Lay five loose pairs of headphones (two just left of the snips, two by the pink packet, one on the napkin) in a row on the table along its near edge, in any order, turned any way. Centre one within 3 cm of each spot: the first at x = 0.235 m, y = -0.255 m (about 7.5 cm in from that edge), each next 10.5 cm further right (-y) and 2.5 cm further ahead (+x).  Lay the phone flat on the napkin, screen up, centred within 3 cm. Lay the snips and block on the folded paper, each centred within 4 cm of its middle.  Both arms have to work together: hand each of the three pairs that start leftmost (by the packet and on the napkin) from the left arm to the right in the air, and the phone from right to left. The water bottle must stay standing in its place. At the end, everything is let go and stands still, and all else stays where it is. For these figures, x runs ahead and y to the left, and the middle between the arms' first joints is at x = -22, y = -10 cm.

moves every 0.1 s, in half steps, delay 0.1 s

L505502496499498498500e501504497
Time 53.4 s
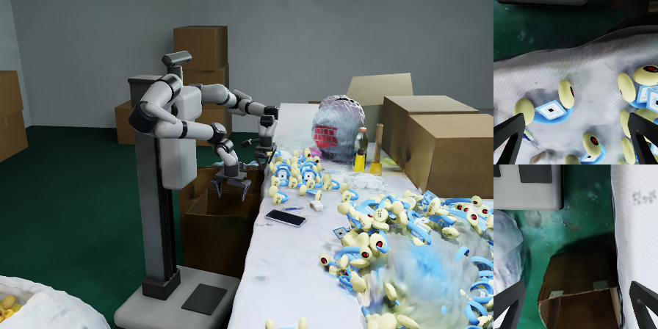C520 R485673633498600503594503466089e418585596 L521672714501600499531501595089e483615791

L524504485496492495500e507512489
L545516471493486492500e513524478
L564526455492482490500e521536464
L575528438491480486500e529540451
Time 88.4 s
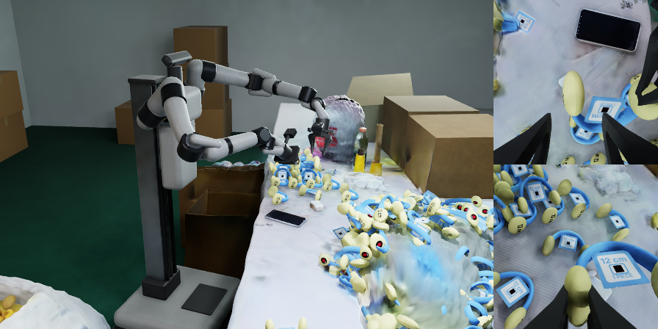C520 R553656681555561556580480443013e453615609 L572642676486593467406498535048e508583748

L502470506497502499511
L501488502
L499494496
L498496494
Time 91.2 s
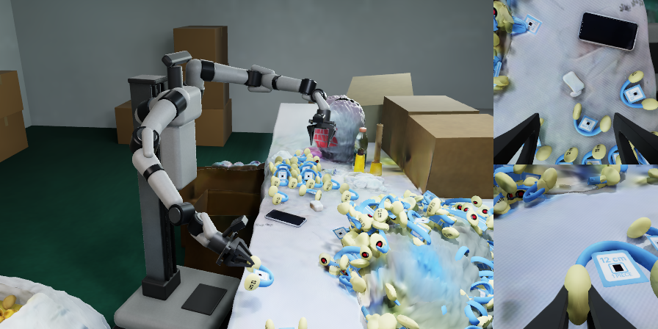C520 R504676524586547479478497402013e417605594 L573636677487593466406500535063e507580749

R507500508
R502504506
hold
hold
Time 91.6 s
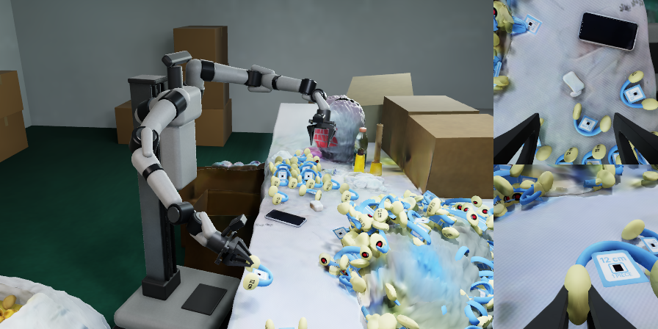C520 R504675524586547479478497403013e417605593 L573636677487593466406500535063e507580749

hold
hold
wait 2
R501520502
R500544500
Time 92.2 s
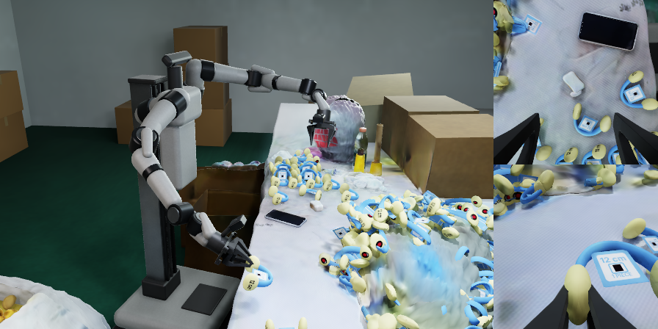C520 R505676524586546479478497402013e417606594 L573636677487593466406500535063e507580749

R498566501
R497568503
R504542505
R506528500
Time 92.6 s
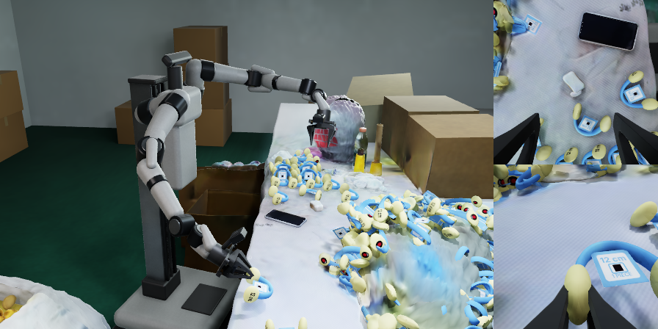C520 R505687525586547480479497402013e421615595 L573636677487593466406500535063e507580749

R504524494
R505524496
R507516502
R504512500
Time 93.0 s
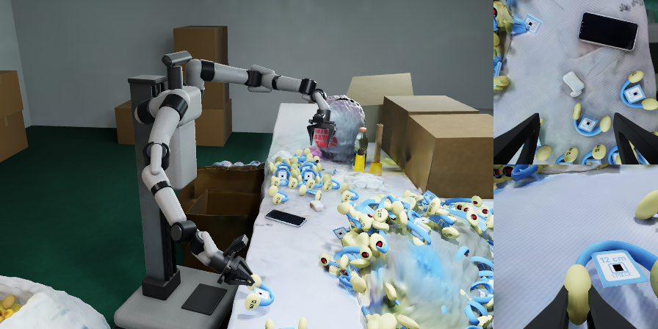C520 R506692524586547480479497402013e425620597 L573636677487593466406500535063e507580749

R502510495
R500510496
R504510500
R504508499
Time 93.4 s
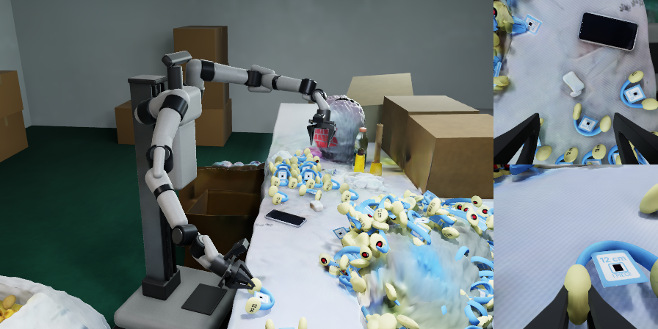C520 R506695524586547480478498402013e428622599 L573636677487593466406500535063e507580749

R503508497
R504506499
R504502499
R503498497
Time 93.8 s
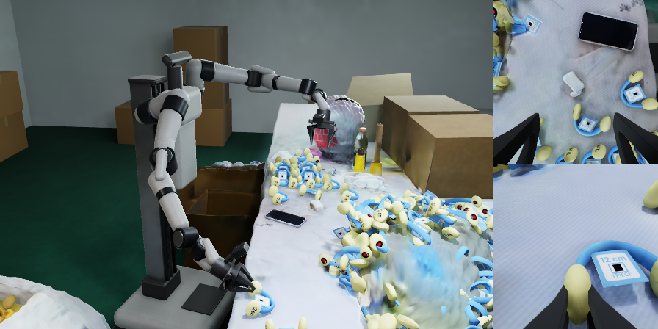C520 R506697525586547480478498402013e430624600 L573636677487593466406500535063e507580749

R503498497
R501498497
hold
R501496497
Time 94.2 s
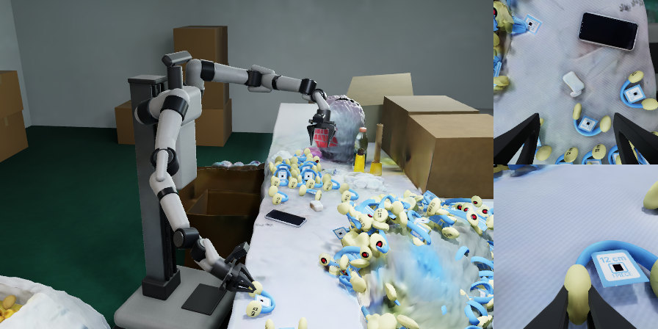C520 R506697524586547480478498402013e431625600 L573636677487593466406500535063e507580749

R500496496
R500496496
hold
R502498499498500501531
R502498499498500501531
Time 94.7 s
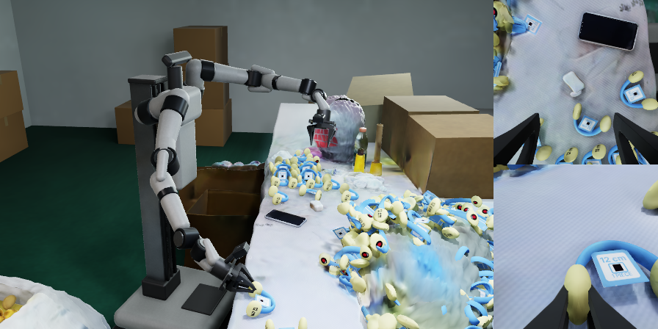C520 R506697524586547480478497402018e432625600 L573636677487593466406500535063e507580749

R499498498500500500520
hold
hold
hold
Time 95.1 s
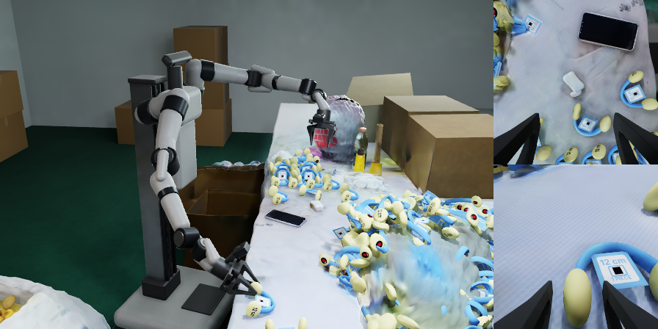C520 R507697524586547480479497402043e431624600 L573636677487593466406500535063e507580749

hold
R490478502
R482454504
R469418492
R461394480493504498500
R465410485494502500500
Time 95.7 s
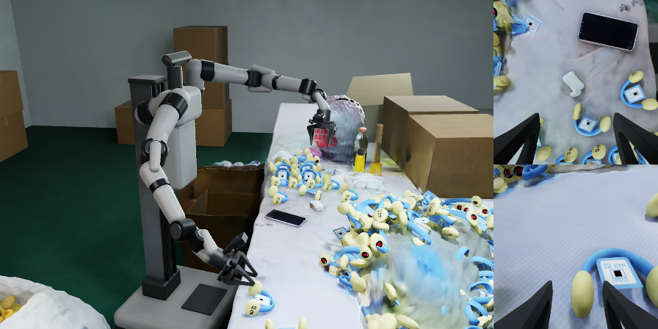C520 R504688527586547482480499402043e422615596 L573636677487593466406500535063e507580749

R471434491
R483468495
R496490500
hold
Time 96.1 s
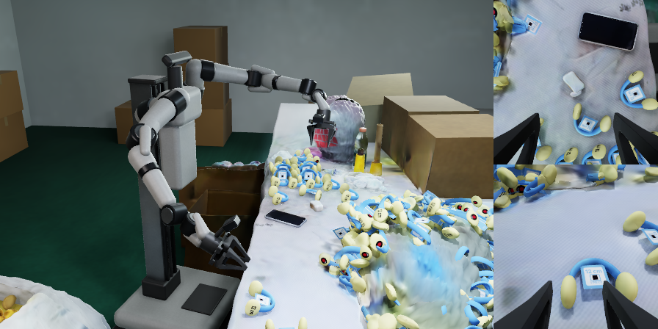C520 R500677525586547480480496402043e415603593 L573636677487593466406500535063e507580749

hold
R499504503
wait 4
L503514497500494500500e502506495
L510550488501482502500e508522486
